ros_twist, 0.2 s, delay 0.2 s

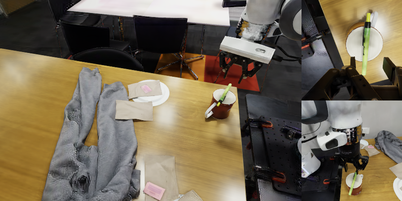R 313 -164 186, 0 0 -100, 94 -33 0, 50. Camera 475 416 605, 17 -68 -72, -97 -24 0

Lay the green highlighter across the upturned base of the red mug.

twist: {linear: {x: 0.000, y: 0.000, z: 0.000}, angular: {x: 0.00, y: 0.00, z: 0.00}}
gripper: {position: 0.050}
